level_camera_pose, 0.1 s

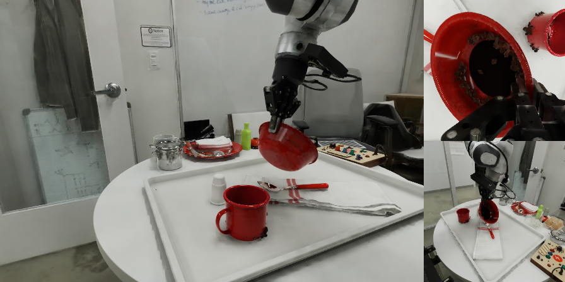R 148 118 554, -27 94 -23, -73 -35 -58, 7. Camera 311, -1 26 97, 100 3 0
R537530389473594477427465442007

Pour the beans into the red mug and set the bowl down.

R539534396485598488424481438000
